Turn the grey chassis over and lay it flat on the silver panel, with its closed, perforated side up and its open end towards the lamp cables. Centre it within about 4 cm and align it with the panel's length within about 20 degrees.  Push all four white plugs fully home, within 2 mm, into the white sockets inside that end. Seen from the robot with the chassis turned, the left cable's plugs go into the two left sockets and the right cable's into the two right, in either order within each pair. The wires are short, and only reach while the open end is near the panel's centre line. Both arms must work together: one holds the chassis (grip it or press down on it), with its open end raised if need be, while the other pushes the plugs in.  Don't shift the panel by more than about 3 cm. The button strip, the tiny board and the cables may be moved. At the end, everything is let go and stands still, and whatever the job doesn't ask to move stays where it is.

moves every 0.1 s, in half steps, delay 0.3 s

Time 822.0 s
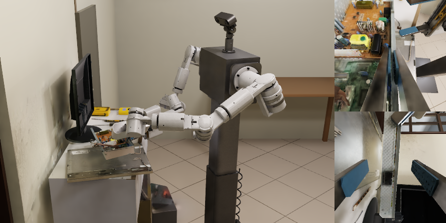C520 R453686686424510436493400493070e519695803 L455685664481567571593490535003e537640597 E500530

R492502493
R492500493499500502492
R489502490499500502492
R489500490
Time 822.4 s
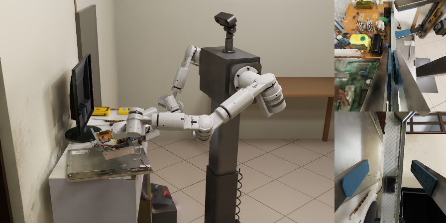C520 R450687682424510436493400493069e517693801 L455685664481567571593490535003e537640597 E500530

R489500490e485490493
R490500491e485490493
R492500491
R492500493
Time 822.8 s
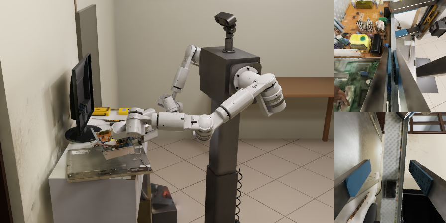C520 R448688681424509436494400494062e516693800 L455685664481567571593490535003e537640597 E500530

R494500494
R493502496
R496500494
R496500494
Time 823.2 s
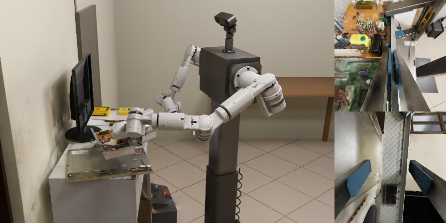C520 R446688679424509436494400494062e514691798 L455685664481567571593490535003e537640597 E500530

R497500497
R496500499500500500495
R497500497500500500495e488492498
R495500496e486492498
